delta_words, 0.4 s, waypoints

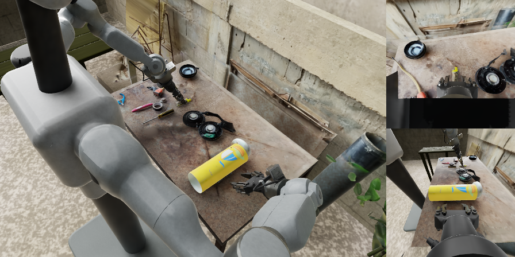R 168 844 493, -42 71 57, 80 0 60, 59. L -53 905 1003, 41 88 21, 46 0 -89, 49. Camera 926, 0 75 66, 100 0 0

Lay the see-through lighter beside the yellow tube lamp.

R right 0 tipaway 0 open 1 L right 4 down 10 away 2 tipaway 0 close 1
